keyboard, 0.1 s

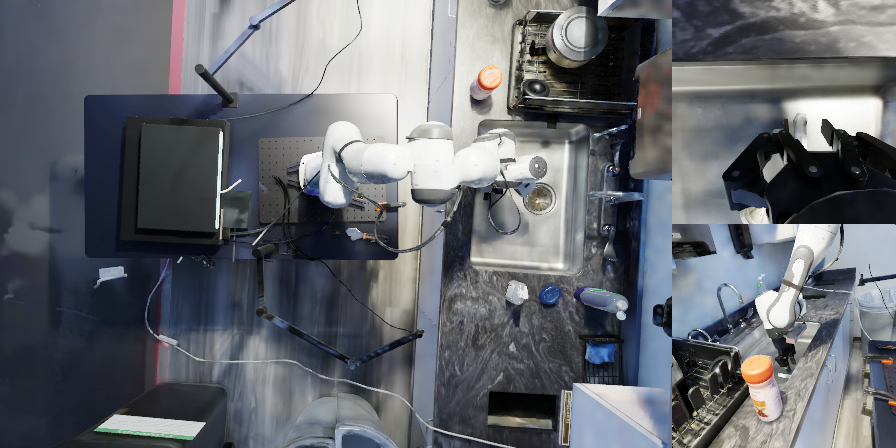R 473 2091 184, -21 98 2, 8 0 100, 50. Camera 2157, -4 100 1, 100 4 0

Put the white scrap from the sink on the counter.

> f7 x1
